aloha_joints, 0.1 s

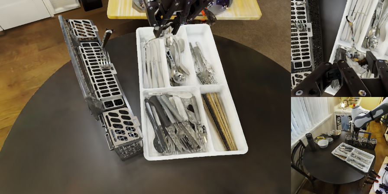R joints -49 -1 41 -128 -13 123 -22, 495 -115 263, -9 -19 -98, -38 91 -14, 38. Camera 825 -152 569, -46 -2 -89, -2 100 -1
[-0.858, -0.010, 0.711, -2.226, -0.225, 2.150, -0.380, 0.44]

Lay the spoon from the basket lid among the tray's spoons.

[-0.813, 0.121, 0.732, -2.141, -0.315, 1.966, -0.233, 0.00]
